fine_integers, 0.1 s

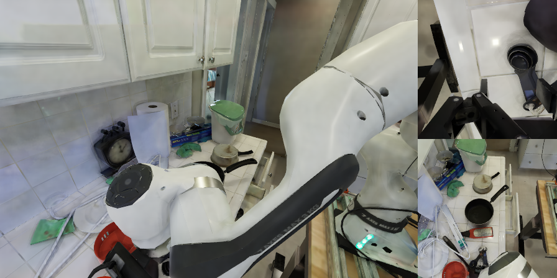R 486 412 75, -3 -21 -98, 99 -10 -1, 57. Camera 326 585 585, 39 -77 -50, -88 -48 6
48581,41162,7485,22231,20078,-2524,5665

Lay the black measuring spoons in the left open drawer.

50911,42922,6462,23495,18532,-2740,5567
